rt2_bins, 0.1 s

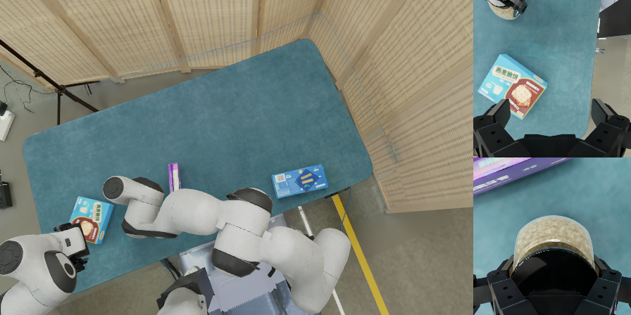R 452 242 60, 0 -1 -100, -83 56 0, 69. L 332 416 317, 1 1 -100, -100 -2 -1, 85. Camera 211 -69 1343, 20 -7 -98, -37 -93 -1

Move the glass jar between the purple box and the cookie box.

0 128 128 128 128 128 128 167 128 128 128 128 128 128 0
